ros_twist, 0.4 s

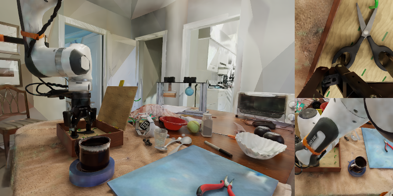R 382 219 30, -1 -3 -100, 94 34 -2, 61. Camera 166 -401 233, 68 73 -9, 74 -68 3

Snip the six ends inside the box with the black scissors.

twist: {linear: {x: 0.000, y: 0.000, z: 0.000}, angular: {x: 0.00, y: 0.00, z: 0.00}}
gripper: {position: 0.061}
